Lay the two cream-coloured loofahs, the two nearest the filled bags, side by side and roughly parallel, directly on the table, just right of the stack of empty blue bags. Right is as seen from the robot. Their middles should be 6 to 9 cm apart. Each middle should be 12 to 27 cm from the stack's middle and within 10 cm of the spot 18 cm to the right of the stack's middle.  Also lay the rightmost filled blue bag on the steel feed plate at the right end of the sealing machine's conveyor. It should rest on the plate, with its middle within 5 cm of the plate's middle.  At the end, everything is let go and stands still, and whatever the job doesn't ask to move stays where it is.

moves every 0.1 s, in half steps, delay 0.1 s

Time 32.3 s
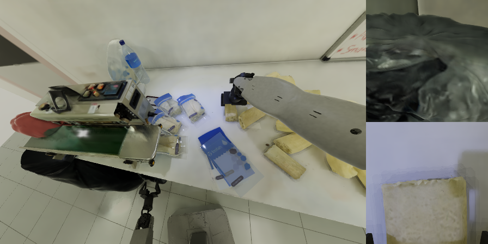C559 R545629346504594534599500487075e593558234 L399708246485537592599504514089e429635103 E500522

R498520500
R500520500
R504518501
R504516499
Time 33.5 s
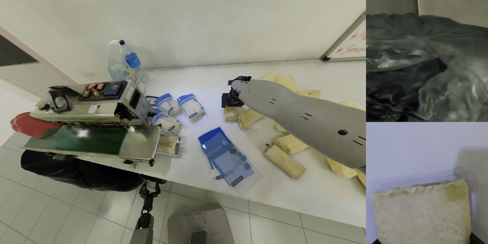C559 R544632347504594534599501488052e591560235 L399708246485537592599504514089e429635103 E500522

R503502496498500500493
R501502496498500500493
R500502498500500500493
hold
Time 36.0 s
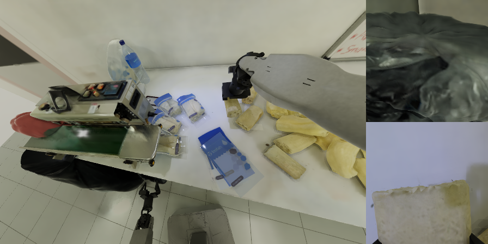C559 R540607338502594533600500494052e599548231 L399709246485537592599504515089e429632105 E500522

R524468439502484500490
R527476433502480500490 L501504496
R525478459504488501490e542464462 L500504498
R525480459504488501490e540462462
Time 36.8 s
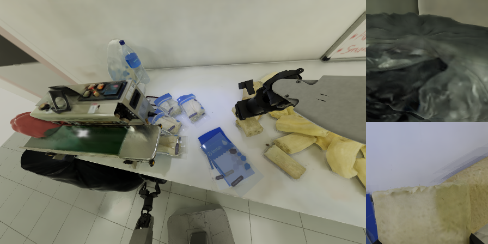C559 R548606313494595531598501518052e618541212 L399708246485537592599504515089e429631106 E500522

R526484449502480500490
R519484430502476502490
R523482455502486500490
R529482460502486498490
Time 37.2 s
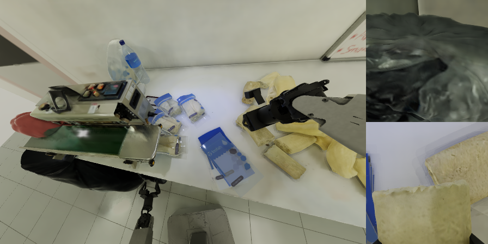C559 R552607302489595530595501531051e624540203 L399708246485537592599504515089e429631106 E500522

R525476455504480499490
R521464443508472503490e535446433
R516460446508476503490e532456436
R530470436506478503490e537476417 L500494500
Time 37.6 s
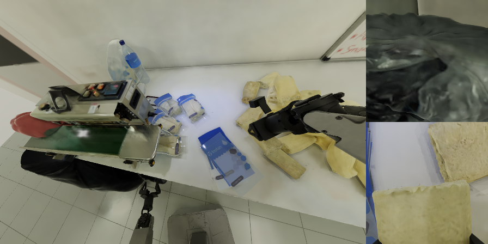C559 R555609294487595528591501541051e628535196 L399709246485537592599504515089e428630107 E500522

R532478436506480501490 L500492502
R531486434504482501490e529490422 L500496502e498484512
R519488458502490500490
R518502460500494500490 L501506496
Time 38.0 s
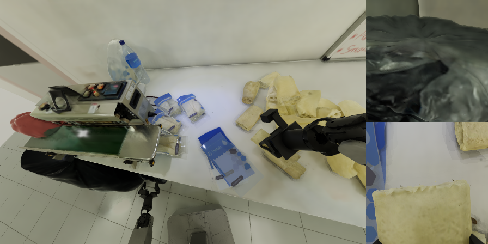C559 R560608281481594528585501553051e634532182 L399707246485537592599504515089e428627108 E500522

R517508454500492498490 L500506498
R517512444502490500490
R518526446
R519536456
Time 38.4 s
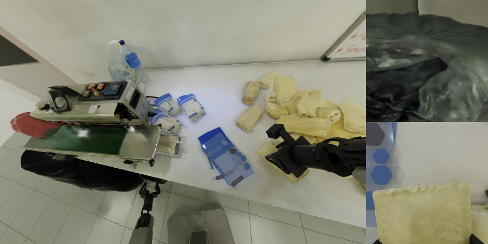C559 R563613270480595526581501558051e636533173 L399708246485537592599504515089e428627108 E500522

R513530470
R506532485e501486496
R503532496e498486510
R502538500e498488516
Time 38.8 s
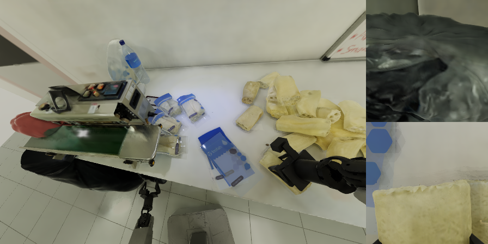C559 R566620263480595526582502557051e637533167 L399708246485537592599504514089e428627108 E500522

R501554492e497492520
R499556492e497496522
R501552496e495498521
R499540504e495500521
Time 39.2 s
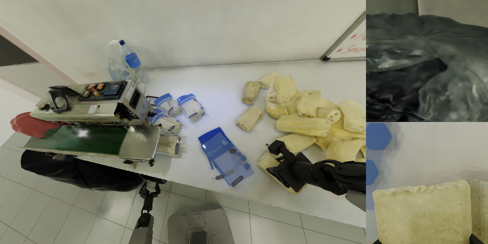C559 R565625262480594526582502558051e637532168 L399708246485537592599504514089e428627108 E500522

R497532504
R497522504
R498510510
R498498516
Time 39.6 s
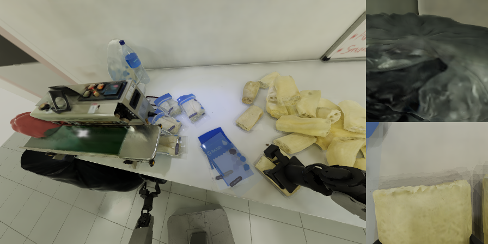C559 R566632260480595525582502558051e637533170 L399708246485537592599504514089e428627108 E500522

R497496518
R498496516
R500496516
R500494514
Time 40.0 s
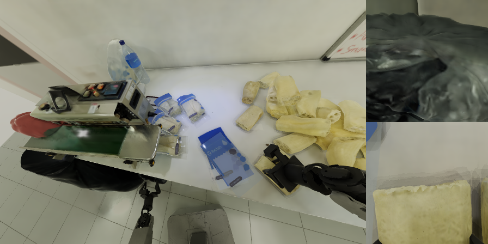C559 R565633261480595525582502558051e637533170 L399708246485537592599504514089e428627108 E500522

R500494514502498498514
R500494514502500498512
R500494514502500498508
R497490508
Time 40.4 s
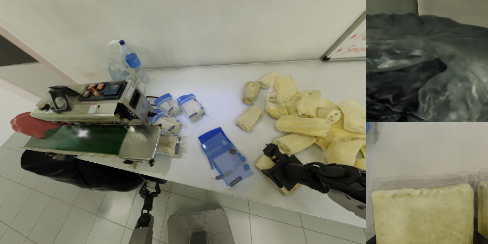C559 R566633262481595526581501558061e637534171 L399708246485537592599504514089e428627109 E500522

R499490506
R499492504
R499494504
R500494502
R500496502
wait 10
R500494500
R500492500
R500480500
R500470500
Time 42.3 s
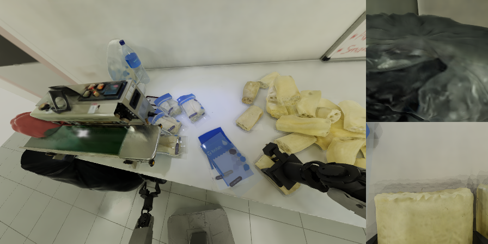C559 R566632262481595526581500558061e637534171 L399708246485537592599504514089e428627108 E500522

R500448500
R502434498
R499424504504498501500
R495420507504498499500
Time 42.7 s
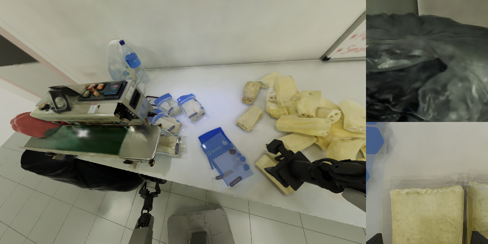C559 R565623263481595526581500559061e637532169 L399708246485537592599504514089e428627108 E500522

R481434517509494493500
R469448528514488490500
R456474538517482484500
R440490545519478481500
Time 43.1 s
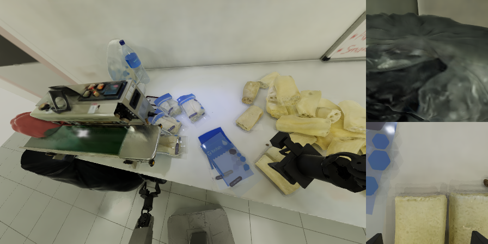C559 R563611267485594532578491562061e637531169 L399708246485537592599504514089e428627108 E500522

R453496529512486488500
R451500529512486490500
R451500539517482484500
R462502533514486486500
